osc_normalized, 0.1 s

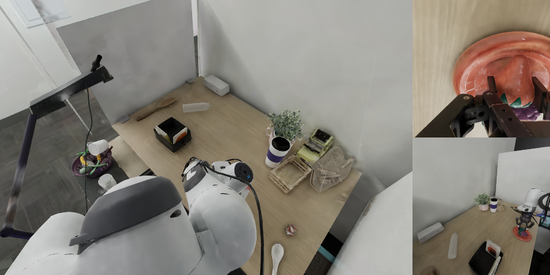R 472 -6 27, -6 34 -94, -99 -17 0, 41. Camera 212 -241 868, 45 43 -78, 70 -72 0

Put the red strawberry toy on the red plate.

[0.002, -0.001, 0.001, 0.000, 0.000, 0.000, 0.98]
